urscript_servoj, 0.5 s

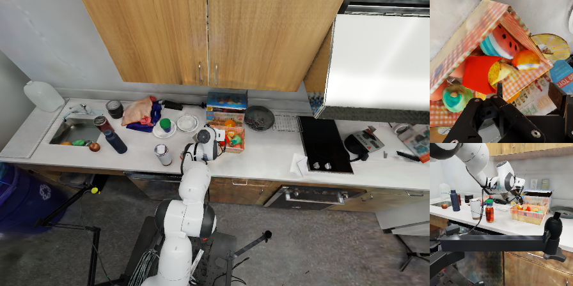R joints 7 39 3 -86 -15 164 54, 849 150 337, 63 7 -77, 38 84 38, 68. Camera 188 -96 1340, 49 18 -85, 36 -93 1
servoj([0.1289, 0.6749, 0.0474, -1.4946, -0.2638, 2.8593, 0.9380])
rq_move(56)

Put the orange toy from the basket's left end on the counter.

servoj([0.1355, 0.8275, 0.0549, -1.2970, -0.2528, 2.8073, 0.9276])
rq_move(57)
